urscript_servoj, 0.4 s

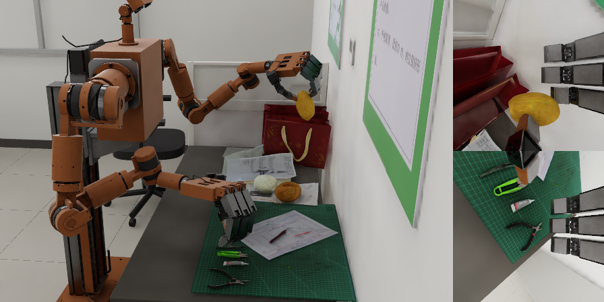R joints 88 -76 -123 -116 -77 67 63, 383 -377 105, 0 -1 -100, -14 99 -1, 54, tips -134 -49 134, -154 -111 132, -132 -141 130, -108 -166 117. L joints -102 -65 -118 105 -96 -54 -96, 607 429 317, 26 27 -92, 90 26 34, 38, tips -131 60 129, -144 115 123, -106 129 125, -83 155 114. Camera 517 -1776 866, -10 93 -34, 99 10 0
servoj([1.5365, -1.3225, -2.1418, -2.0278, -1.3523, 1.1723, 1.1070]) # right
rq_move(134) # right
set_thumb([-0.134, -0.049, 0.134]) # right
set_index([-0.154, -0.111, 0.132]) # right
set_middle([-0.132, -0.141, 0.130]) # right
set_ring([-0.108, -0.166, 0.117]) # right
servoj([-1.7741, -1.1412, -2.0566, 1.8360, -1.6729, -0.9436, -1.6820]) # left
rq_move(175) # left
set_thumb([-0.131, 0.060, 0.129]) # left
set_index([-0.144, 0.115, 0.123]) # left
set_middle([-0.106, 0.129, 0.125]) # left
set_ring([-0.083, 0.155, 0.114]) # left

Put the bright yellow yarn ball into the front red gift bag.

rq_move(136) # right
set_thumb([-0.134, -0.049, 0.135]) # right
set_index([-0.153, -0.111, 0.132]) # right
set_middle([-0.132, -0.140, 0.130]) # right
set_ring([-0.107, -0.165, 0.117]) # right
servoj([-1.7669, -1.1419, -2.0966, 1.8313, -1.6648, -0.9206, -1.7154]) # left
rq_move(176) # left
set_thumb([-0.131, 0.060, 0.130]) # left
set_middle([-0.107, 0.130, 0.125]) # left
